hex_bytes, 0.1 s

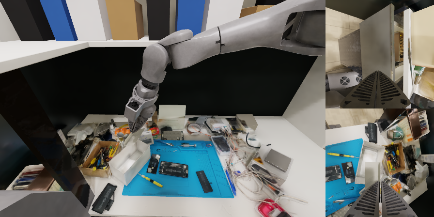R -130 386 430, -36 93 12, -87 -38 32, 2. L -414 635 106, 4 71 71, 4 -71 71, 0. Base. Camera 831, 0 54 84, 100 1 0

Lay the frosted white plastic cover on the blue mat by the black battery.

7DC7D680980F7F57F2FB0800800800800800800FFF800800800
